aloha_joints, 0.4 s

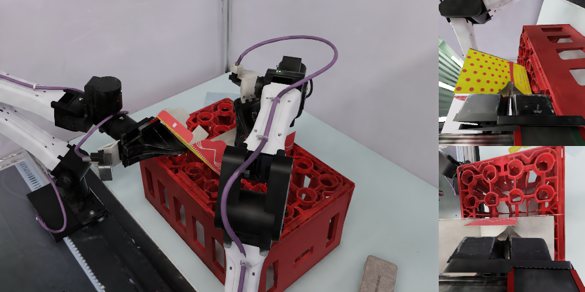R joints 33 111 111 -63 -41 -38, 306 14 233, -7 73 -68, 98 -7 -18, 0. L joints -53 41 28 7 27 92, 153 30 281, 18 -98 -10, -3 10 -99, 0. Camera -179 -491 817, 49 58 -65, 77 -64 1
[-0.924, 0.721, 0.481, 0.117, 0.468, 1.612, 0.00, 0.578, 1.937, 1.941, -1.105, -0.715, -0.657, 0.00]

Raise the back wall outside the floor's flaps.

[-0.800, 0.827, 0.533, 0.137, 0.640, 1.648, 0.00, 0.585, 1.948, 1.923, -1.103, -0.704, -0.654, 0.00]
